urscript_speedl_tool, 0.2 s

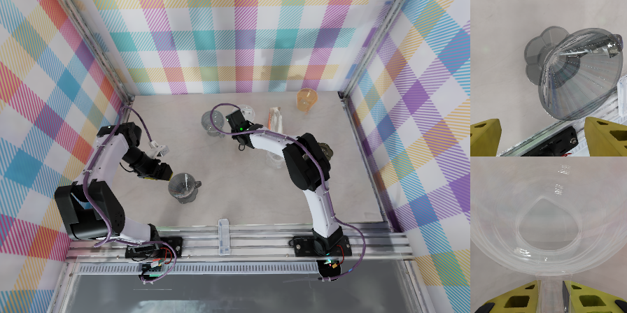R 23 799 600, -1 71 71, 100 6 -5, 14. L -278 728 331, 37 92 -10, 89 -38 -25, 59. Camera 854, -1 87 50, 100 1 0

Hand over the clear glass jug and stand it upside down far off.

speedl(in_tool([0.002, 0.004, 0.001, -0.02, 0.02, 0.01]), a=5) # right
rq_move(255) # right
speedl(in_tool([0.000, -0.002, 0.000, 0.00, 0.00, 0.00]), a=5) # left
rq_move(95) # left
